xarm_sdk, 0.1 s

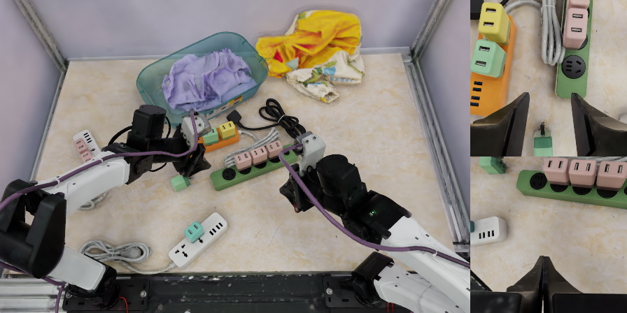R 200 -118 155, 62 59 -52, 55 -80 -26, 0. L 315 76 106, 36 -75 -55, -89 -45 3, 44. Camera -171 -41 951, 50 4 -87, 0 -100 -5
right.set_servo_cartesian([199.6, -117.8, 154.5, -153.6, -54.5, 12.5])
right.set_gripper_position(0)
left.set_servo_cartesian([314.8, 75.7, 106.1, 176.9, -56.3, -60.4])
left.set_gripper_position(434)

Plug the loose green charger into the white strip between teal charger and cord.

right.set_servo_cartesian([199.6, -117.8, 154.7, -153.6, -54.6, 12.5])
left.set_servo_cartesian([304.7, 95.3, 114.3, 178.4, -67.3, -61.4])
left.set_gripper_position(444)
